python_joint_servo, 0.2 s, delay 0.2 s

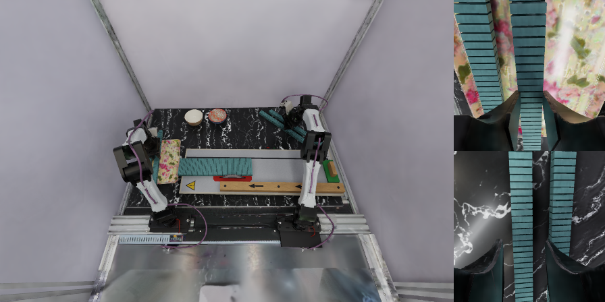R joints -7 147 132 -48 -24 -49, 582 -331 51, 47 35 -81, 71 -69 12, 47. L joints 22 106 75 -45 5 14, 336 437 61, 26 1 -97, 13 -99 2, 26. Camera -219 7 979, 54 3 -84, 3 -100 -2
right.servo_j([-0.127, 2.559, 2.310, -0.844, -0.422, -0.851])
right.gripper.move(0.047)
left.servo_j([0.376, 1.855, 1.317, -0.793, 0.086, 0.244])
left.gripper.move(0.026)

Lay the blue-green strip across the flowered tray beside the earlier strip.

right.servo_j([-0.129, 2.560, 2.307, -0.849, -0.424, -0.853])
right.gripper.move(0.048)
left.servo_j([0.386, 1.855, 1.319, -0.773, 0.073, 0.266])
left.gripper.move(0.012)
